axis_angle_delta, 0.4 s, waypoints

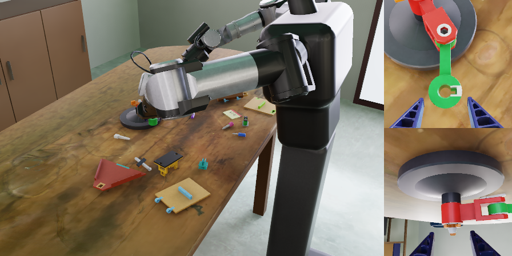R 536 -61 99, 42 61 -67, -82 57 0, 35. L 469 94 79, 47 -53 -71, -75 -66 0, 43. Camera -241 1130 788, 40 -76 -51, -88 -47 0

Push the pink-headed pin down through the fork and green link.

right position: -11.7 -2.6 -1.5; rotation: -0.85 0.44 0.30 10.9; gripper: 3.6
left position: -3.3 5.2 1.4; rotation: -0.65 -0.63 -0.42 0.1; gripper: 4.4
